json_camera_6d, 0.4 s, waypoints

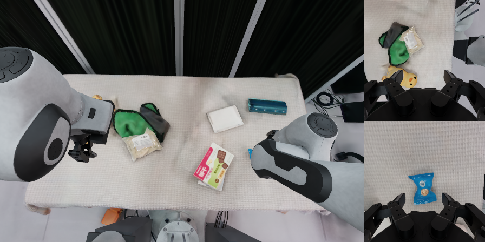R 325 129 774, -1 37 93, -12 92 -37, 78. L -235 48 557, -3 37 93, -9 92 -37, 85. Camera 851, 1 -37 -93
{"right": {"position": [0.325, 0.129, 0.774], "rotation": [0.993, 0.111, -0.035, -0.116, 0.923, -0.367], "gripper": 0.078}, "left": {"position": [-0.235, 0.048, 0.557], "rotation": [0.995, 0.098, -0.003, -0.092, 0.925, -0.369], "gripper": 0.085}}

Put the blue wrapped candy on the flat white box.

{"right": {"position": [0.322, 0.154, 0.838], "rotation": [0.993, 0.111, -0.036, -0.116, 0.923, -0.366], "gripper": 0.078}, "left": {"position": [-0.235, 0.048, 0.557], "rotation": [0.995, 0.098, -0.003, -0.092, 0.925, -0.369], "gripper": 0.085}}
